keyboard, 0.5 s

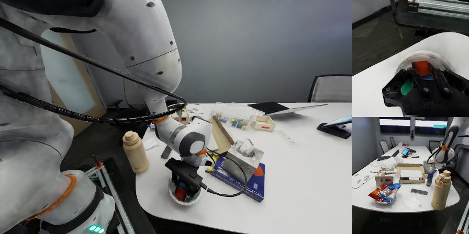R -1 536 211, -29 88 -38, -79 0 61, 42. Camera 570, -2 53 85, 100 4 0

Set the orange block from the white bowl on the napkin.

> d1 r22 w2 x40
